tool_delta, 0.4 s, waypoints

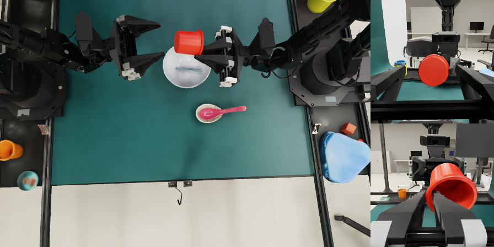R 35 544 279, -95 -31 -4, -4 0 100, 6. L -66 511 299, 95 -26 14, 14 -2 -99, 68. Camera 764, 0 98 19, 100 0 0

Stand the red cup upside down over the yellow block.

R507499502500504500494 L507499502500502500500
